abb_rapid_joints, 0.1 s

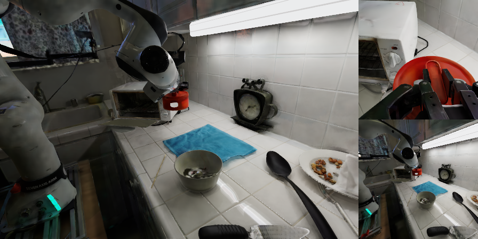R joints -3 -11 -20 -139 74 120 60, 539 -22 221, 55 71 -44, 79 -61 -2, 23. Camera 168 -686 395, 46 80 -38, 85 -53 -8
MoveAbsJ [-2.9,-11.0,-19.6,-139.0,74.0,119.6,60.2], vmax, fine, tool0;
g_MoveTo 22.9;

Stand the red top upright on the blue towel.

MoveAbsJ [-3.5,-7.0,-20.7,-138.3,78.3,121.7,55.3], vmax, fine, tool0;
g_MoveTo 0.0;
